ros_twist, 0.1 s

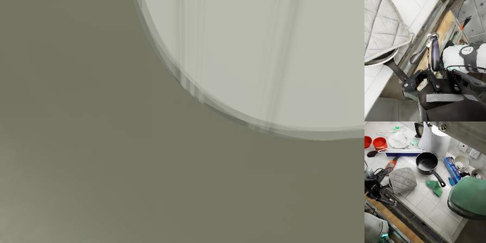R 144 123 102, -25 -43 -87, -75 -48 45, 27. Camera -1058 1280 964, 31 -78 -54, -93 -37 0

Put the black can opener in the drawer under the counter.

twist: {linear: {x: 0.002, y: -0.041, z: -0.063}, angular: {x: 0.11, y: 0.22, z: 0.05}}
gripper: {position: 0.000}
